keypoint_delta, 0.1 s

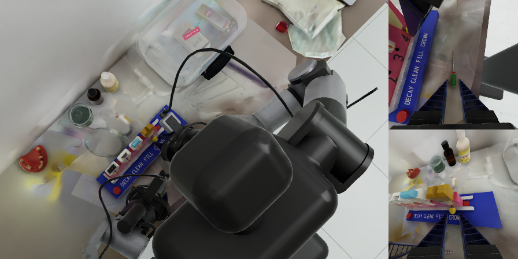R -103 1389 238, -70 67 25, 59 33 74, 29. L -98 1418 91, 30 83 48, 85 0 -53, 29. Camera 1439, 0 98 19, 100 0 0

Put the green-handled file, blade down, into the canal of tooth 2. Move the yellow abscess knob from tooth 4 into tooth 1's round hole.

R495502501497497497502500504 L500504501496500502506500496
